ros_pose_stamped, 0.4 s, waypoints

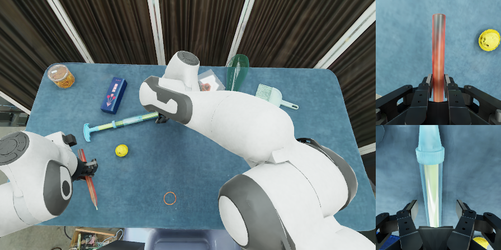R 594 160 30, -15 37 -92, -93 -36 1, 60. L 312 342 111, -1 0 -100, 51 -86 0, 18. Camera 240 13 813, 38 2 -93, 9 -100 2
right_pose: {position: {x: 0.5936, y: 0.1598, z: 0.0302}, orientation: {x: -0.807, y: 0.555, z: 0.171, w: 0.109}}
right_gripper: {position: 0.0600}
left_pose: {position: {x: 0.3115, y: 0.3420, z: 0.1109}, orientation: {x: -0.964, y: -0.265, z: 0.002, w: 0.002}}
left_gripper: {position: 0.0175}

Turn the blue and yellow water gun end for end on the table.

right_pose: {position: {x: 0.5981, y: 0.1639, z: 0.0261}, orientation: {x: -0.809, y: 0.553, z: 0.163, w: 0.111}}
right_gripper: {position: 0.0159}
left_pose: {position: {x: 0.3126, y: 0.3418, z: 0.1106}, orientation: {x: -0.964, y: -0.266, z: 0.002, w: 0.001}}
left_gripper: {position: 0.0000}
